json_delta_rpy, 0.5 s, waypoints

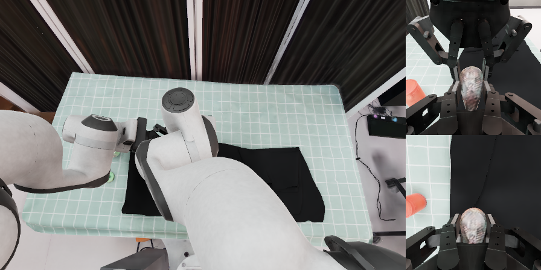R 455 62 105, 0 -1 -100, -100 -6 0, 38. L 453 100 102, 3 -87 -50, -100 -4 0, 33. Camera 210 3 864, 36 1 -93, 5 -100 1

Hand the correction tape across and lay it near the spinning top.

{"right": {"position": {"x": -1.0, "y": 0.9, "z": 2.0}, "rotation": {"roll": 0.4, "pitch": 0.0, "yaw": 0.0}, "grip": 0.71}, "left": {"grip": 0.00}}
